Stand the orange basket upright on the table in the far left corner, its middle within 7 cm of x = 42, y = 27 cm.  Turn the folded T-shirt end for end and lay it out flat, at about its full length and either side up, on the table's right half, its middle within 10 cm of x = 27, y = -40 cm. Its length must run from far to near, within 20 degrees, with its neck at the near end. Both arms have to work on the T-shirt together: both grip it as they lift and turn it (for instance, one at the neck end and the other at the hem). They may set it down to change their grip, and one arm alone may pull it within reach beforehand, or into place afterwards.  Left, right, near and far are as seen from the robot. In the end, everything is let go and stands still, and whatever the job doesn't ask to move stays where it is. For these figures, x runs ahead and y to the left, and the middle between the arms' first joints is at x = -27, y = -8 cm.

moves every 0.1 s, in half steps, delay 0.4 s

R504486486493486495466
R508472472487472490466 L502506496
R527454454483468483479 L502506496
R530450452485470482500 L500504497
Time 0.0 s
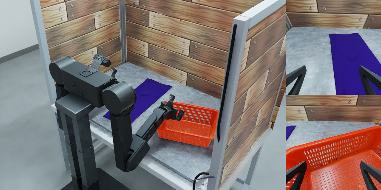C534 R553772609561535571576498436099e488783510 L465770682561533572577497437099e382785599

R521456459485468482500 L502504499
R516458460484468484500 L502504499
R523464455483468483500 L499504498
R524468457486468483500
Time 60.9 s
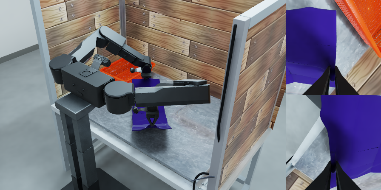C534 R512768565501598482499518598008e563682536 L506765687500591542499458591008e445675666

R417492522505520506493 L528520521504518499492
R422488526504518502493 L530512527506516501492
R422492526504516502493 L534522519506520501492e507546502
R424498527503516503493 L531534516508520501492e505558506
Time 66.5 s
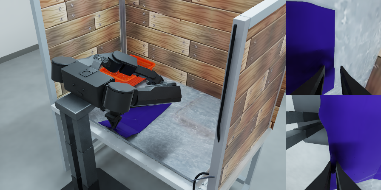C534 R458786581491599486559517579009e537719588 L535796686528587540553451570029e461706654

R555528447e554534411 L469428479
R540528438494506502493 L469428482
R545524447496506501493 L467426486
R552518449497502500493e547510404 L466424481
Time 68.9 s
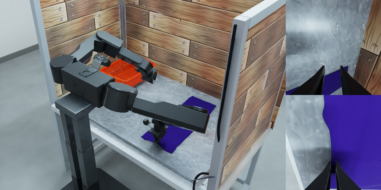C534 R523798564497600500563502577008e563705513 L518766677530586540552450569029e439682671

R543500485499506496493
R536500483500506497493
R531500484500506497493
R530502483499506496493
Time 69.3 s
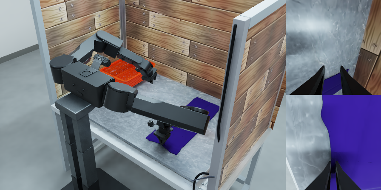C534 R530799562498600500564502577008e563703509 L518766678530586540552450569029e439682671

R528502484
R528500484
R526500484
R520500486
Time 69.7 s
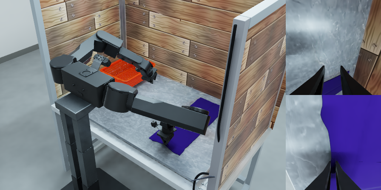C534 R534799561498600501565501576008e563702508 L518766678530586540552450569029e439682671

R514500486
R511500485
R511500485
R511500485
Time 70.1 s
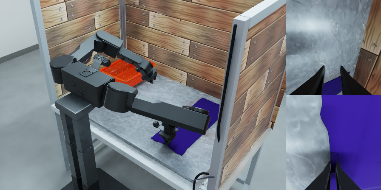C534 R537799561499600501565500576008e562701507 L518766678530586540552450569029e439682671

R508500488
R503500495
hold
hold
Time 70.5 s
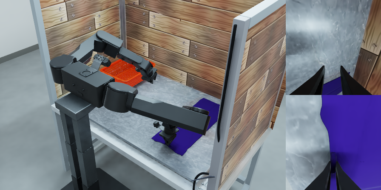C534 R537799560499600501566500575008e562701507 L518766678530586540552450569029e439682671

hold
R499500498500500500523
R502500499500500500523
R499500498500500500519
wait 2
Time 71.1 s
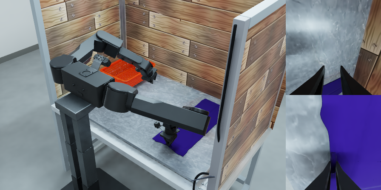C534 R538799560500600500566500575010e562700506 L518766677530586540552450569029e439682671

hold
hold
hold
hold
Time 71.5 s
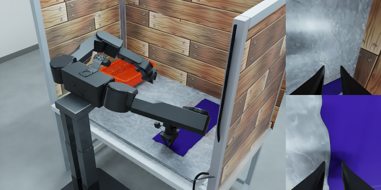C534 R538799559500600500566500575030e562700505 L518766677530586540552450569029e439682671

R496468498
R495434497
R490410498
R482410494
R470416486
R469418482
R478448492
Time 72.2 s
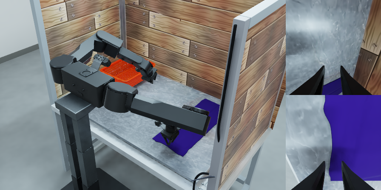C534 R539792558501600499567500574030e561697502 L518766677530586540552450569029e439682671

R486480502
R488496502
R490496503
R490498503
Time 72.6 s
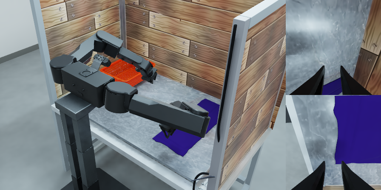C534 R536777554501600499567500574030e558690492 L518766677530586540552450569029e439682671

R491498502
R491498502
R494498502
R497498503
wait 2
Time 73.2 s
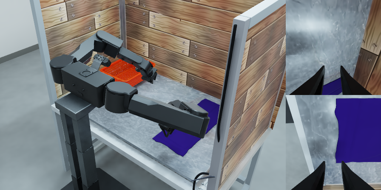C534 R535776554501600500567499574030e557690491 L518766677530586540552450569029e439682671

hold
hold
hold
hold
